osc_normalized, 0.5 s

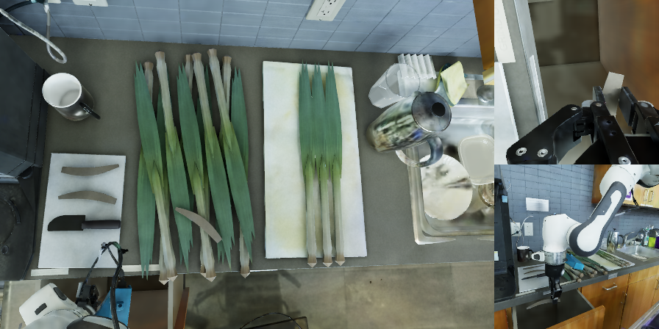R 342 399 126, -1 2 -100, -97 24 2, 22. Camera 489 141 998, 15 -16 -97, -16 -98 14

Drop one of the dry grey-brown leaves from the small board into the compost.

[0.002, 0.000, 0.002, 0.000, -0.004, 0.003, 1.00]
